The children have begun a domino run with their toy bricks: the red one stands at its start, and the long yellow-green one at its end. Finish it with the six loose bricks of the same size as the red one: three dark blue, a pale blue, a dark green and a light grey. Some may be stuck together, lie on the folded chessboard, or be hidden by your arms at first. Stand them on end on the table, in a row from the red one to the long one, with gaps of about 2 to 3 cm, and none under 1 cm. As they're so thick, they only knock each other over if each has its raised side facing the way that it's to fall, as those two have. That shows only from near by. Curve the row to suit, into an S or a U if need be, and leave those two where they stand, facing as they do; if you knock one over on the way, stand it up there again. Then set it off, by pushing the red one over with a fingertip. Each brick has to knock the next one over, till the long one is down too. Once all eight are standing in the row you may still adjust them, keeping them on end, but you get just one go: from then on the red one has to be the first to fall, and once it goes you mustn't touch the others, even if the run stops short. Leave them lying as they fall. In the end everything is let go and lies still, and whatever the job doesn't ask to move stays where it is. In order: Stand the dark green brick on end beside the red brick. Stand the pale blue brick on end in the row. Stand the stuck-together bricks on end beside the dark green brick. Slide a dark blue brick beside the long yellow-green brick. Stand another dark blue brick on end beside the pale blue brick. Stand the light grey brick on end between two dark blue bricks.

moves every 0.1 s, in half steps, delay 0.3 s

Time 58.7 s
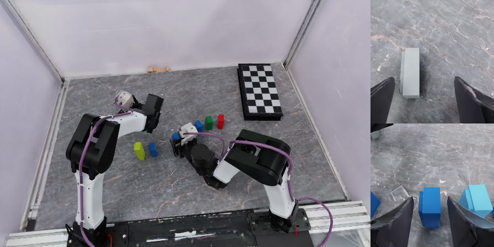C558 R487694356445511583583503555043 L429700386419528551551491586069

R531504358461478454500 L475536464484494516500
R527512363463478455500 L475538464484494516500
R522510376466480458500 L475538462481494517500
R510500406476484471507 L477536464482494515500
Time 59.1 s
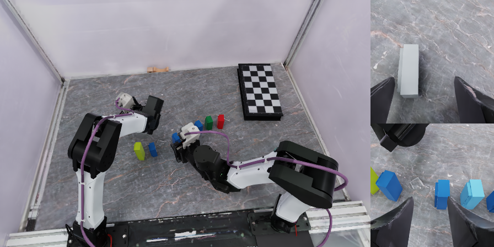C558 R488682341438522576578502563043 L429701386419528551550489586069

R504492427485486482507 L482524473488496511500
R511500457492494487506 L489508483494498506500
R512504477495498490500 L496498494
R511502487498500493500 L501494503
